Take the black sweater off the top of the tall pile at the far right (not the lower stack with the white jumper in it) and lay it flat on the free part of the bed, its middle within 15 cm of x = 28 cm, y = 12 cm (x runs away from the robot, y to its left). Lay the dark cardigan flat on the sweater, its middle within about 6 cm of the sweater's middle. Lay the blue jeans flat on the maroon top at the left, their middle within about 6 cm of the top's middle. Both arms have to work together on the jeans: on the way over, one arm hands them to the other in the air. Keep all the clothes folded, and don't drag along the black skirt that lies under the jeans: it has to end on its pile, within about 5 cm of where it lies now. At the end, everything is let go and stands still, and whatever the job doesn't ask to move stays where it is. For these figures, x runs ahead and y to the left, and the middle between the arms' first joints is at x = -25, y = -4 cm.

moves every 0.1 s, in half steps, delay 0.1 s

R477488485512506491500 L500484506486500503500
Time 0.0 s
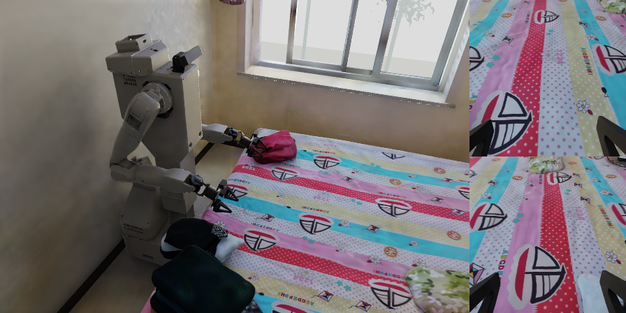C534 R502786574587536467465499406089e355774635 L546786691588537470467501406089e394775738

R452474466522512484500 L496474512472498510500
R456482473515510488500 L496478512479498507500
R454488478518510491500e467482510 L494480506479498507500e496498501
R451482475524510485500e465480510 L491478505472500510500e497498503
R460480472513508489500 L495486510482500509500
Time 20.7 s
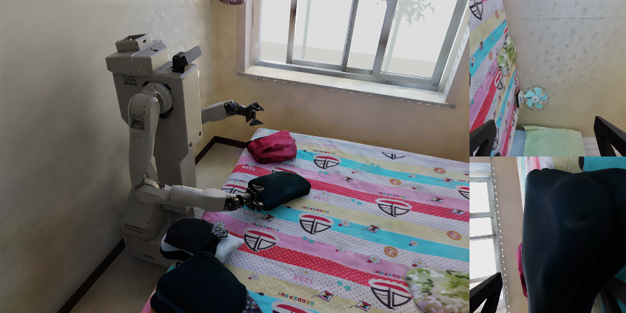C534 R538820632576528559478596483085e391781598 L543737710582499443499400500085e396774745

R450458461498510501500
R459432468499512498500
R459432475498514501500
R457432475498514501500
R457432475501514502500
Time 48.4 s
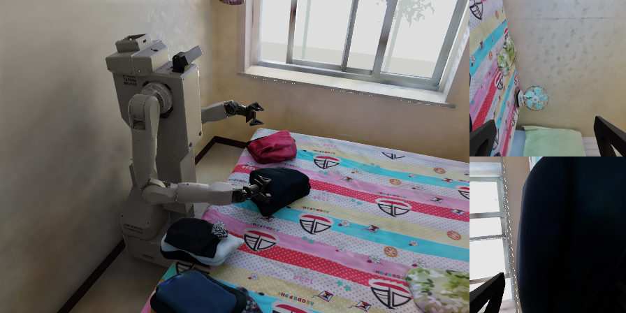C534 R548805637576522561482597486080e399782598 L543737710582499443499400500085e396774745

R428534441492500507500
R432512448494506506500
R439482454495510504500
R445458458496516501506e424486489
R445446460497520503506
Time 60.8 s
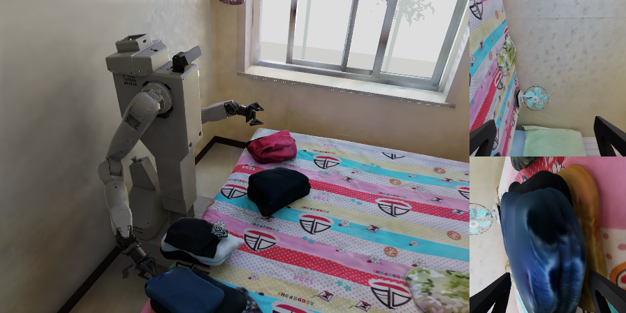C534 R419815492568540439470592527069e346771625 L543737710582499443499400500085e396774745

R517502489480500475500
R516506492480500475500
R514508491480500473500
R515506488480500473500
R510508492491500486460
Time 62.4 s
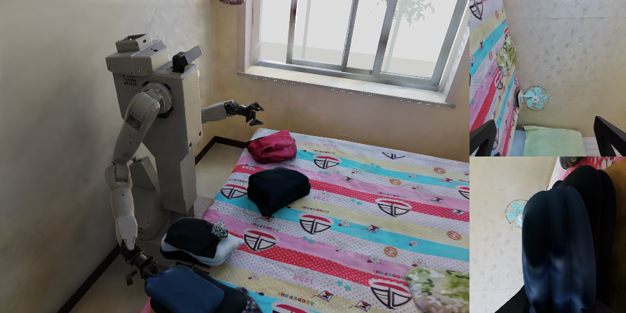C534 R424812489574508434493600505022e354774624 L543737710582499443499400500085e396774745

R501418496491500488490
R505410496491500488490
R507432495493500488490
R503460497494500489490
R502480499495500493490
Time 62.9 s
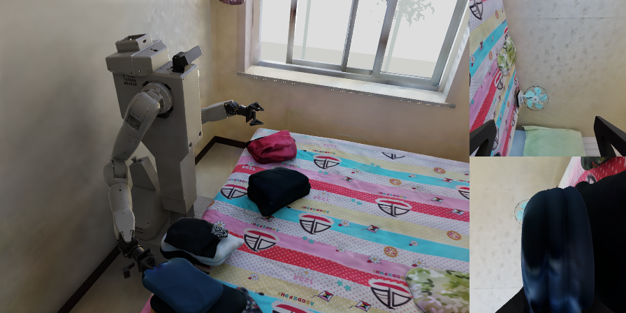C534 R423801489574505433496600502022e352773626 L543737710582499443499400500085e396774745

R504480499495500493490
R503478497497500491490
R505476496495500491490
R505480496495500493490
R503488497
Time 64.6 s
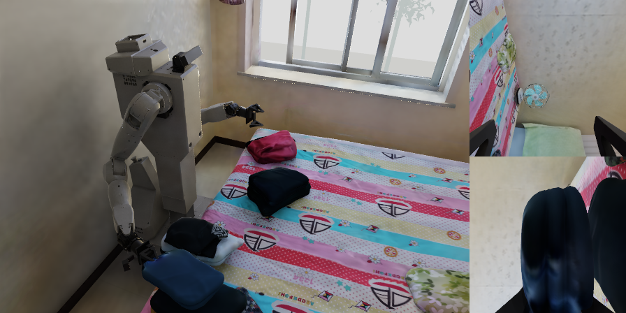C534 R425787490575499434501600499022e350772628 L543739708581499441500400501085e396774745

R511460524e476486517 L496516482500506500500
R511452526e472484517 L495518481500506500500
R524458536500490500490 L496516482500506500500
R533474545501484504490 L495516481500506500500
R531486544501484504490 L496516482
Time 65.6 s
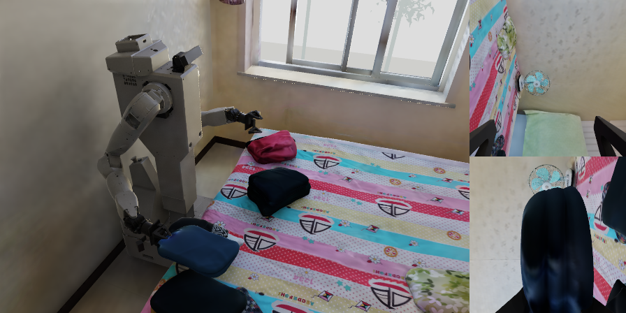C534 R439774509585500448500600500022e343768633 L541746699575499434500400501085e395774746

R545502558501482502490 L494516483500506500500
R526502535501490502490 L496510489
R529502538500488500490 L496510489500504500500
R537504548501486502490 L496512484502506499500e502496518
R545504560501482502490 L495516481500506500500e504496522
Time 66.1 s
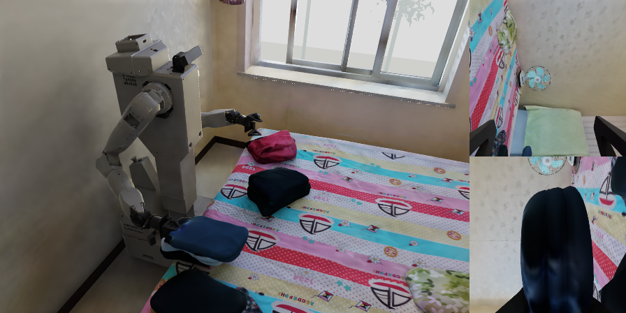C534 R448774520591500459500600500022e341767634 L540749696573499431500400502085e395773747

R533502543501486502490 L497512491
R531502538500488500490 L497512491503504501500
R534502541500488500490 L497514486
R546504558501484502490 L495514481500506500500
R533502545501488502490 L498510488
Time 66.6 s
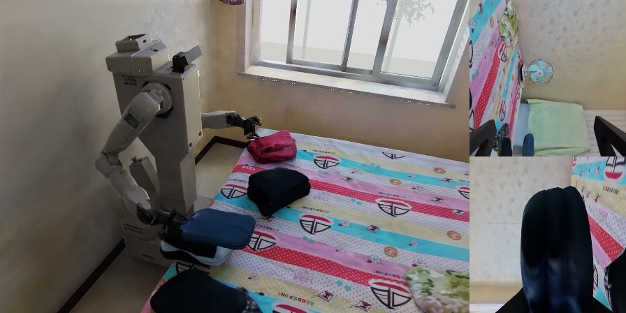C534 R458774531596501470499600500022e340766634 L539752692570499428500400501085e396773750

R530500540500488500490e490494489 L498510490e507496519
R535502543500486500490e488494483 L497510486500504500500e508496523
R544504556501482502490 L496514482502506499500
R533502543501488502490 L499512492
R531500540500488500490 L498510490500504500500
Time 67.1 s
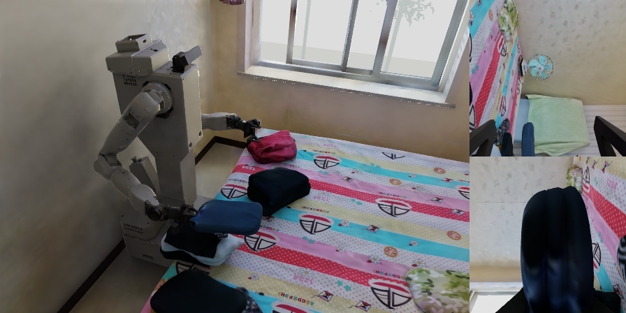C534 R467773544599501484499600500022e339766631 L538755689567499426500400501085e396772752

R537500544500486500490 L496512484500506500500
R548500555501484502490 L495516481500506500500
R535500543500488500490e494498479 L500508487e509498518
R531498540500488500490e494498472 L500506487499504498500e510498522
R537500542500486500490 L497510486502506499500
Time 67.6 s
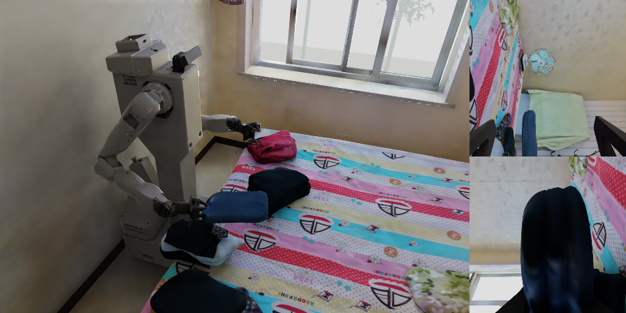C534 R476773555600500495500600500022e340767628 L536757685564499423500400501085e397772753

R546504556501484502490 L496516484502506499500
R534500541500488500490 L498508488
R533500539500488500490e501502468 L500508487500504500500
R539500543500486500490e501502457 L498510484
R548500555500482500490 L498512482500506500500e512498517
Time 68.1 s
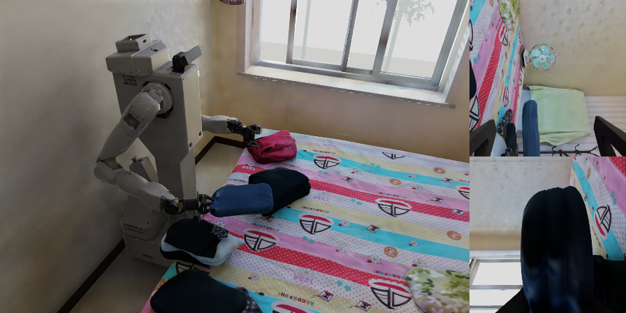C534 R485773565600501506499600499022e341767623 L536760682562500421500400501085e399772755

R531500540500486500490 L498506488e512498521
R532502535501492502490 L499508492502504499500
R539506543501490502490e513506472 L500510487499504498500
R550504556501488502490e521510465 L498512484499504498500
R534498541500490500490 L500510487
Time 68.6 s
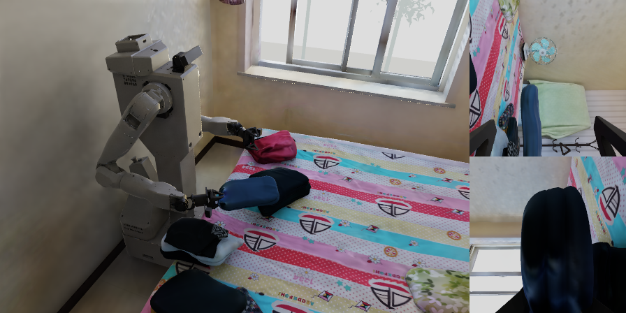C534 R496773580598501520499600500022e344769616 L535764678558500419500400501085e401772758

R532496531500492500490 L500506489500504500500e514500514
R542500540500492500490 L498508484e517500517
R553502557500488500490 L498514482500506500500
R534500541500490500490e522510479 L501508491
R532500535500492500490e522508477 L500508489502504499500
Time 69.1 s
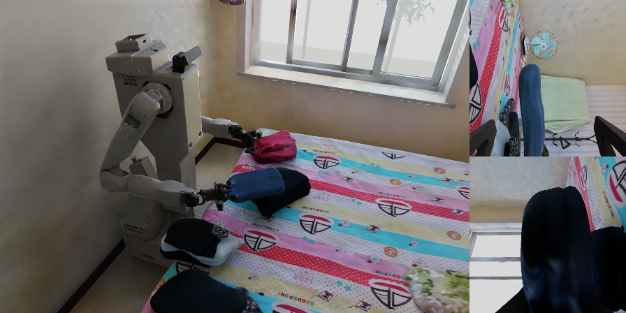C534 R504772589596501527500600500022e350772611 L534766674555499417501400501085e403772760

R540502539500492500490 L498508484501506497500
R553502553500488500490 L497512480499506498500
R537498542500490500490 L500508489
R534498536500492500490 L498508490500504500495e514498514
R542502540501492502490 L496510484500506500495e517498517
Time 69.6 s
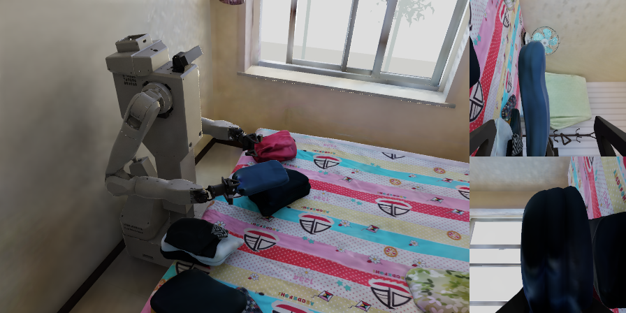C534 R512772599593500536500600499022e357775607 L533769671553499415500400501084e404773760

R551504552501490502490e548516485 L498512482
R537496542502492499490e535510485 L503508490
R528494530501494497490 L501504491499502498500
R526500520500496500490 L501504491e514500510
R528502524500494500490 L498506490500504500500e515500512
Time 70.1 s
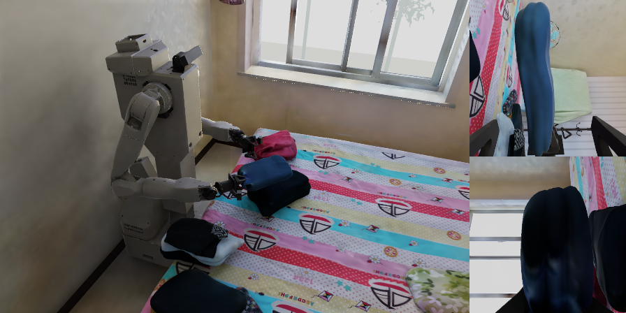C534 R521772608591501542500600499022e365778605 L532771668550499413500400501080e407773762

R523500528 L500504494
R519500523500496500490 L503502497
R515502518e516502490 L503500497
R514504514501498502490e512502487 L502500495
R513502512 L501500496500502500500
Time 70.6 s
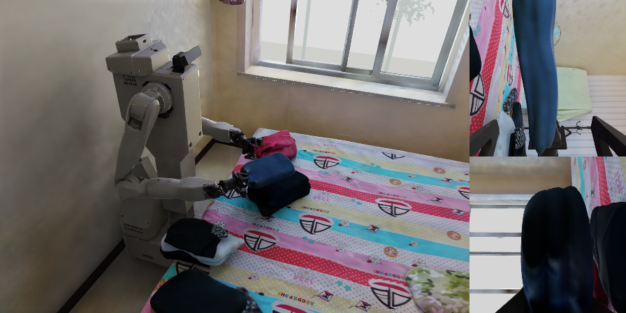C534 R525771613589500546500600499022e369779604 L532772667549500413500400501080e408772763

R513504512501498502490 L500502494e512498510
R514502516500496500490 L502502495e512498510
R510502511
R505500509 L503498501
R503502508 L503496501
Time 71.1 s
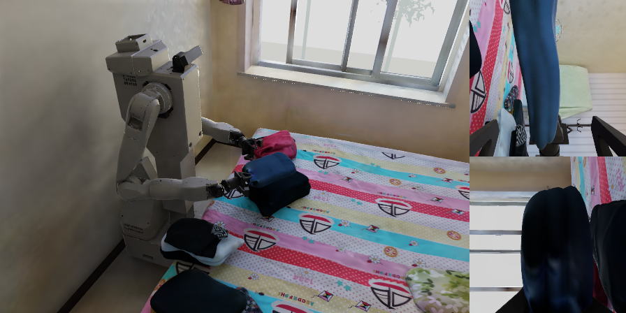C534 R527772614588501547500600498022e372779602 L531773665547500412501400500080e409772764

R502502506 L503498501
R502502506
R502502506
R502502506
hold
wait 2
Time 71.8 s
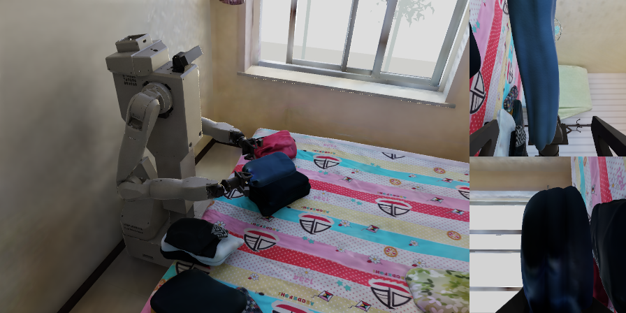C534 R527772615588501547500600499022e372779602 L531773665547500412500400501080e410772764

hold
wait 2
L516500473
L530502447
L524498455
L522494460
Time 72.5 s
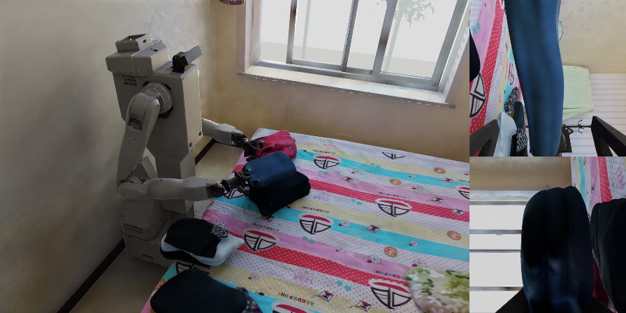C534 R527772615588501548500600499022e372779602 L535773660547500412500400500080e414775761

L522504460
L522506456
L515496471
L511498477
L509502478
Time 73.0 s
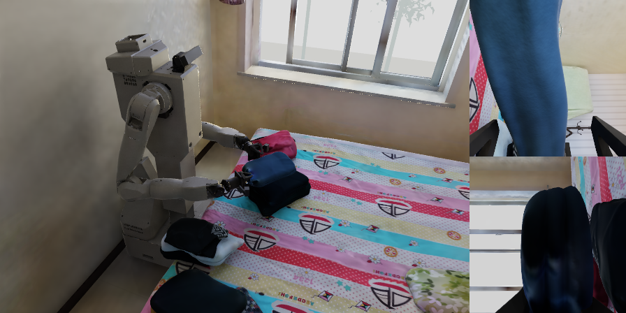C534 R527772615588501548500600499022e372779602 L539773652547499412500400501080e420778754

L508504476
L507500478
L507502483
L507502485
L507502483
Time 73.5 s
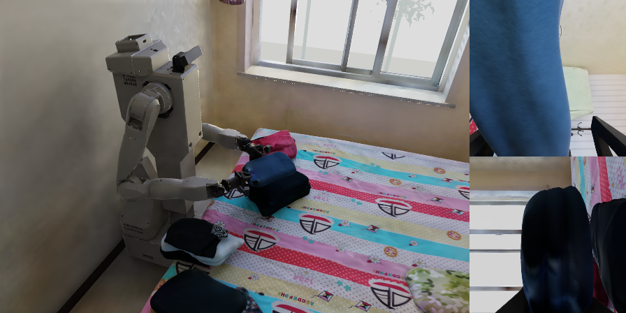C534 R527772615588501548500600499022e372779602 L541773648547499412500400501080e422779751

L507502483
L503502486
L500502494500502500460
L499502496500502500460
L497502497500500500460
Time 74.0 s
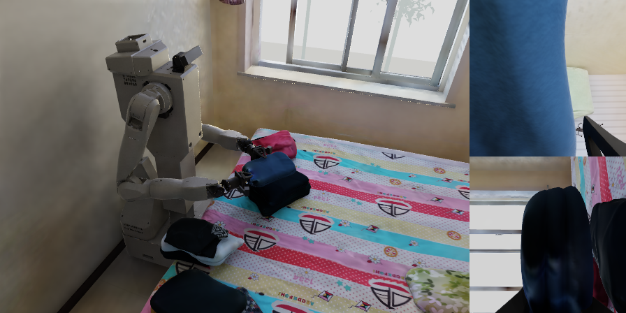C534 R527772615588501548500600499022e372779602 L543773646547499412500400501055e424780749

L497502497500500500460
L497502497500500500471
L497502497500500500477
L497502497500500500478
L497500499500500500478
L499502498
L499502498
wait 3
R500500500502500499540
R500500500502500499540
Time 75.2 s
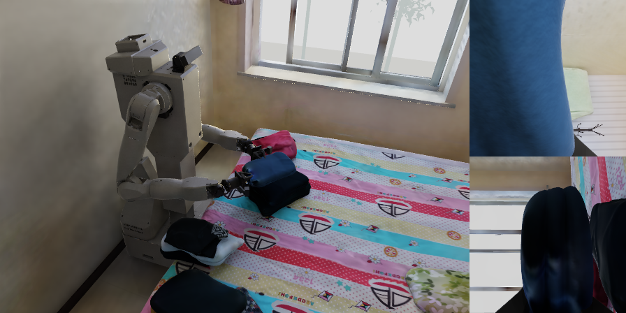C534 R527772615588501547500600499025e372779602 L543773646548499412499400501022e424780749

R500502500499500503535
R498512501495500504514 L501496502
R498510501 L500488500
R499508498 L500488500
R499510498 L500490500
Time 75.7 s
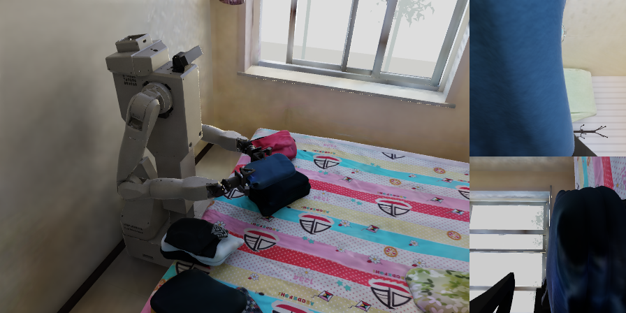C534 R527770615588499547501600500063e371779602 L543776646548501412501400499022e423780749

R499508498 L500492500
R473508484 L500494500
R447508470 L500494500
R429504464 L503496501
R435506466 L506500506
R450504480 L506500506
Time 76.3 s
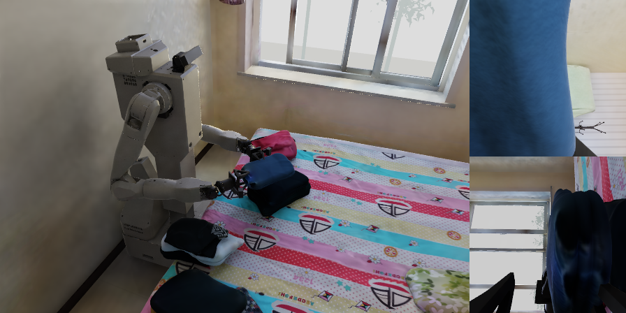C534 R519770610588499547502600500063e364776600 L542775645546500411500400500022e423780749

R460500485e458474466 L503500503
R467500484e464476464 L499496498
R470502483 L497494497
R476506485 L497494497
R480506492 L499494498
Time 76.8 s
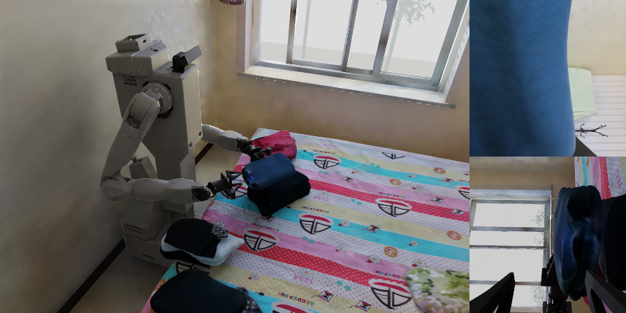C534 R510767605588499547502600499063e355771594 L543776646548501412501400499022e423780749

R483504493e480484480 L499496498
R485504493e480484475
R486506490
R486506490
R489506493
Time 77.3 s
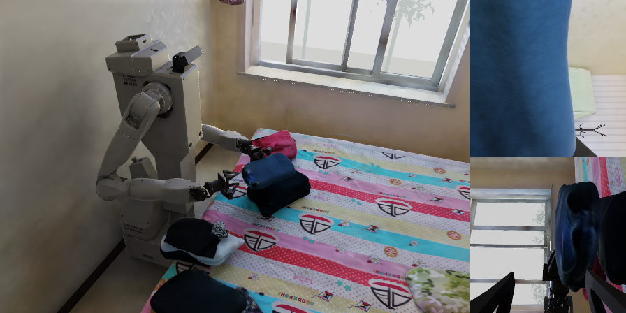C534 R507766604588499548502600500063e351769591 L542776646547501412501400500022e423780749

R492508496
R495508498
R497506497
R499506498
R499508498
R499508496
R499506498
R499504498
R500504500
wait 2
L506500530502498499490
L511502560502496499490
L514504580501492502490
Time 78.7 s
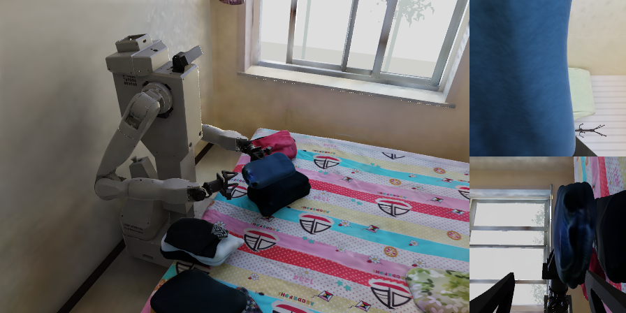C534 R506766604588499548501600500063e350768591 L543774648548500412500400500023e423780750

L508512557503494503490
L503514550503496503490
L504508558501496502490
L509506573501494502490
L510508556503494501490
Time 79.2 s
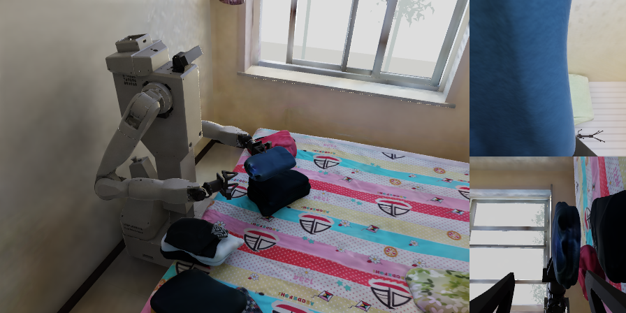C534 R506766604588499548501600500063e350768591 L546775663552500415501400500023e420777757

L506508553503496501490e485492516
L507506559501496502490e483490517
L509506573501492502490
L506508553501494502490
L503510550501496502490
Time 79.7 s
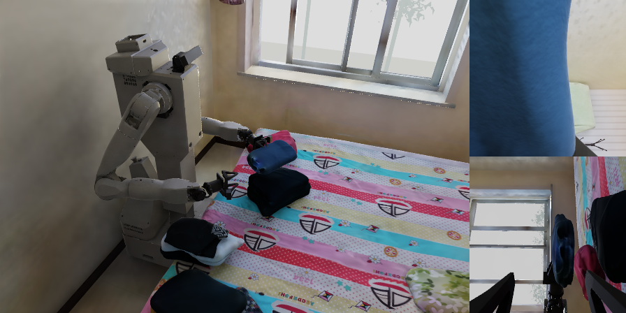C534 R506766604588499548501600500063e350768591 L549775679557501418501400499023e417775762

L510508562501494502490
L513508578503492503490
L510510558503494503490
L506510553503496501490
L507510561501496502490e497480539
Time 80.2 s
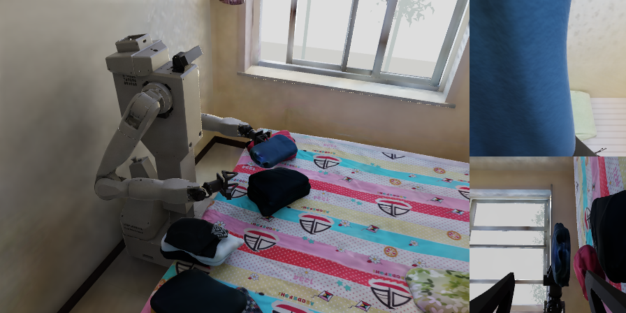C534 R506766604588499548501600500063e350768591 L552775693561502421501400498023e415772768

L511510577501494504490e496474546
L511512560503494503490
L510510558503494501490
L508508563501494502490
L509512578501494504490
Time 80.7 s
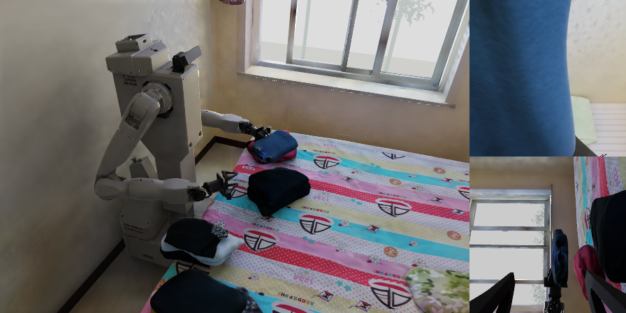C534 R506766604588499548501600500063e350768591 L554776706564502423501400499023e414768774

L508512559503494503490e498478537
L507512555503494501490e501476538
L506508564502496499490
L510514579501494502490
L509516560503494503490
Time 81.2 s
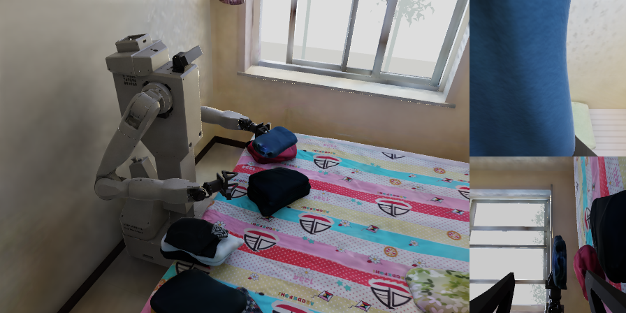C534 R506766604588499548501600500063e350768591 L556777721568502426502400499023e413764780

L507514555
L507512561501498502490
L510516581e507470542
L511512564503494501490e507470542
L507516559
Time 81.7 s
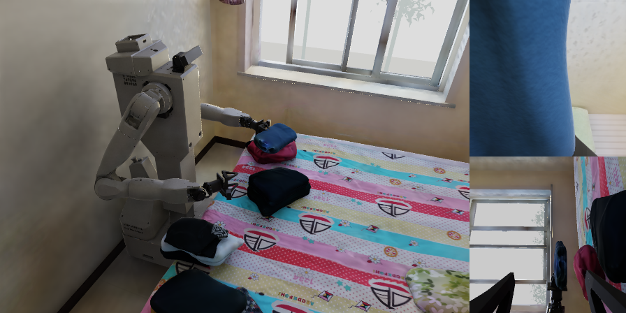C534 R506766604588499548501600500063e350768591 L558780736570503428503400499023e414761785

L507516566
L508520582
L507518561e515466541
L506514557e516462545
L506516564
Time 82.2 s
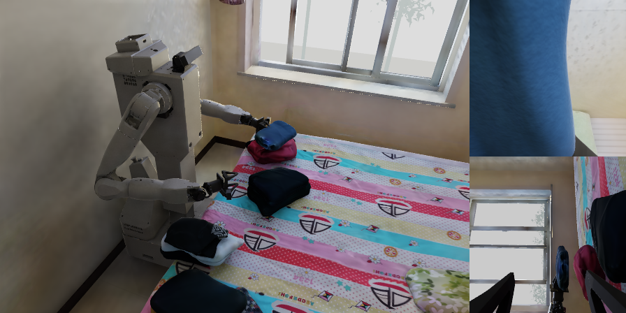C534 R506766604588499548501600500063e350768591 L560783750570502429502400499023e416755793

L509524584
L509520565
L507516559e523464539
L505516562e529458545
L511522583
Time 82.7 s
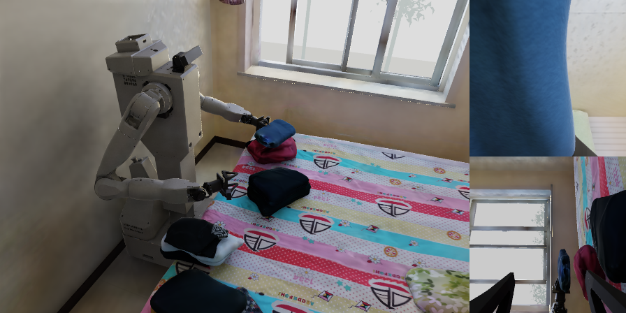C534 R506766604588499548501600500063e350768591 L561787762570502428502400500023e420751798

L511516564
L508524552e529474526
L505532549501502502490e538470529
L510530550506502504490
L513526542507498502490
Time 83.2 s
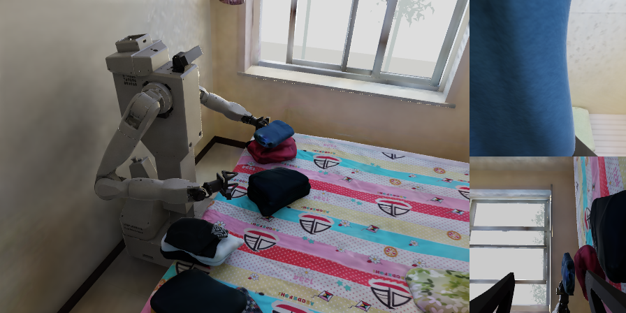C534 R506766604588499548501600500063e350768591 L561795774569504428504400498023e426744805

L511526524e530486513
L507534514e533482516
L509520518
L513506523
L514502516501496497490
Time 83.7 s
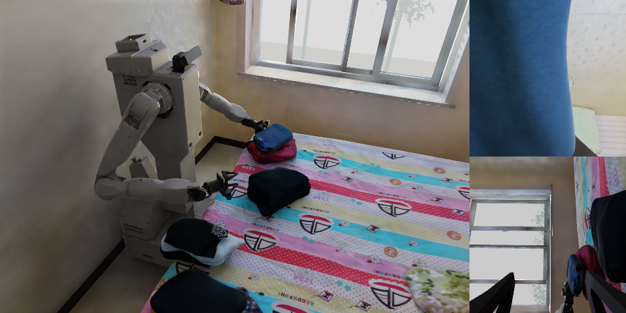C534 R506766604588499548501600500063e350768591 L561803777569506428506400497023e432742807

L510512511e520486510
L504518511e522482513
L505514515505500502490
L511506519
L512504515
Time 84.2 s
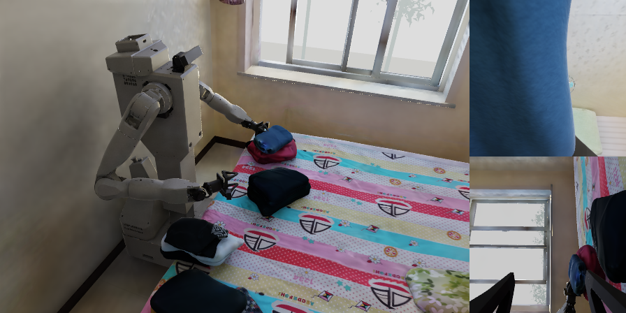C534 R506766604588499548501600500063e350768591 L561807777569507428506400496023e434741808

L509506512
L507504512
L505500513e507490508
L504498511e507490508
L505498513
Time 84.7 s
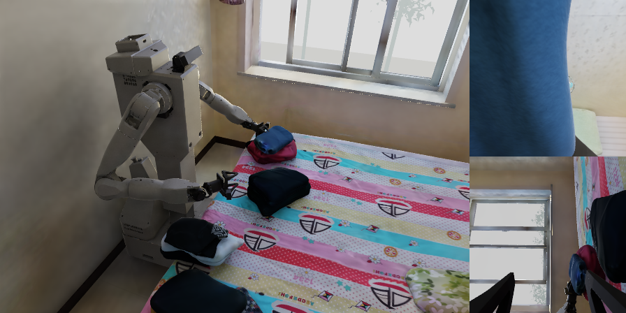C534 R506766604588499548501600500063e350768591 L562808777569506428505400497023e436742808

L505496515
L504498516
L504498511
L503500508
hold
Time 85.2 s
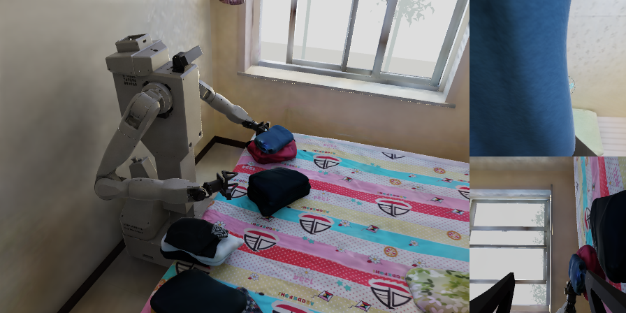C534 R506766604588499548501600500063e350768591 L562808778569507428505400495023e437740809

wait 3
L501498497507500508514
L505496496514500514513
L504494494519502517523
L500502494521502518514
L495506493522502520520
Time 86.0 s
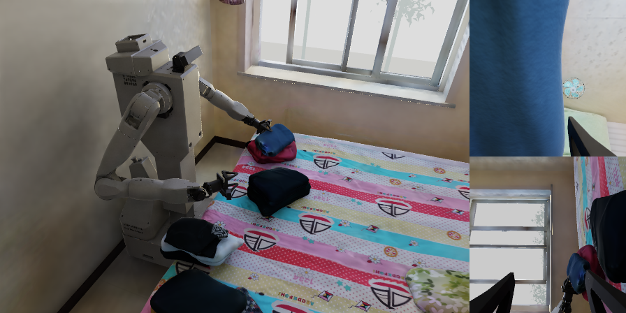C534 R506766604588499548501600500063e350768591 L565805778569518430513402488043e436736812

L494510494520502520514e482494504
L469514520514502514507e462508495
L447514542504500505500
L441534532503500508500
L435544538506500511500
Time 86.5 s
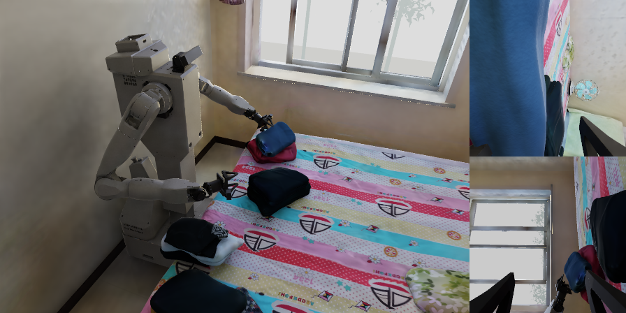C534 R506766604588499548501600500063e350768591 L564801782568529432519404479060e432732814

L437528544505502507500e452508492
L455518533e460514489
L455496529
L443478525502500506500
L437446525505500507510
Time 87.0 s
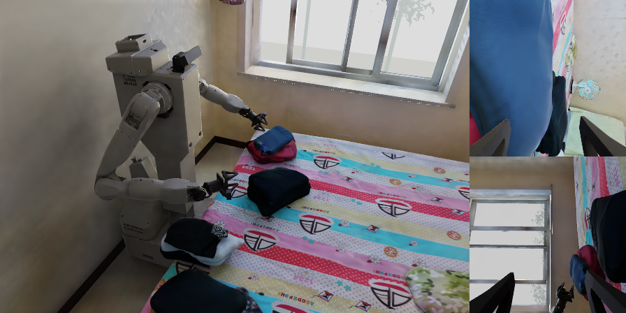C534 R506766604588499548501600500063e350768591 L555798789568528432519404479060e423732813

L433436520506502511510e410492486
L447468506506502511506e431512480
L461502504503500508500e455518480
L470532498503500509500
L477536502505500509500
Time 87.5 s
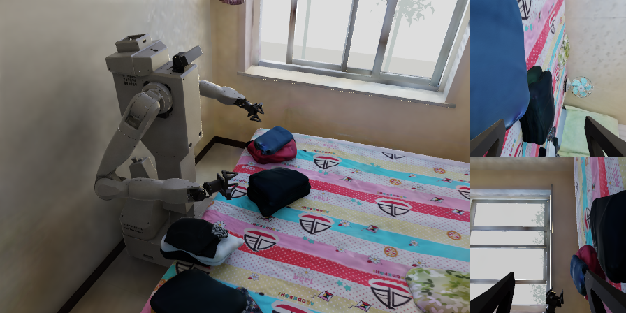C534 R506766604588499548501600500063e350768591 L548784793568528432519404480069e411729813

L485526505505500507500
L486524503504502505500
L486526503505502507500
L490518502
L494512502
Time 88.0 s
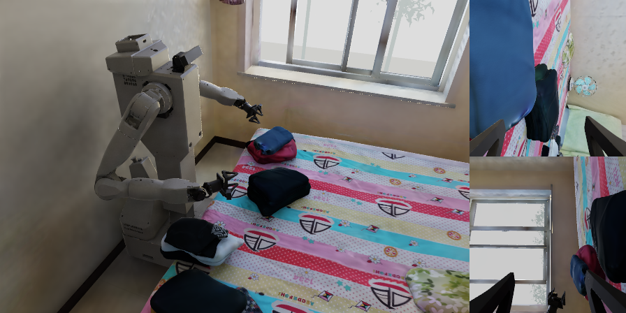C534 R506766604588499548501600500063e350768591 L547786793567531432521405478069e411729813

L496506499
L496506499
hold
hold
hold
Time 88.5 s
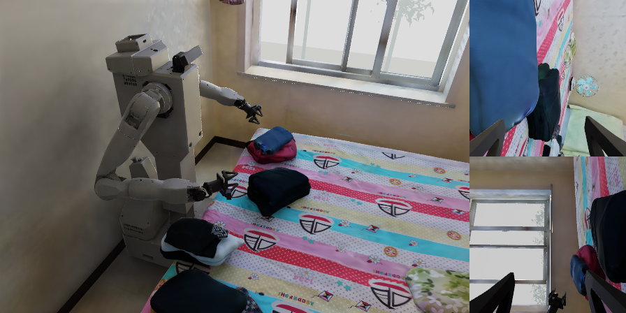C534 R506766604588499548501600500063e350768591 L546787793566531432522405478069e411729813

hold
hold
hold
hold
hold
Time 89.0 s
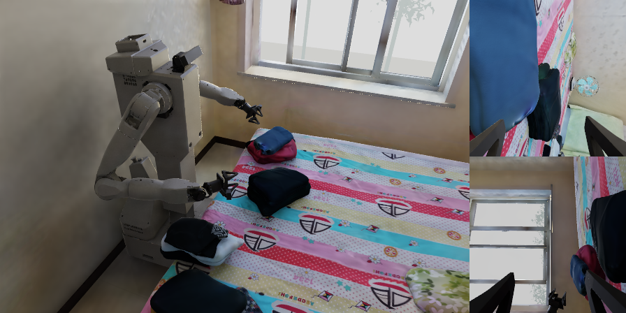C534 R506766604588499548501600500063e350768591 L546787793566532432522405477069e411729813

hold
hold
hold
hold
hold
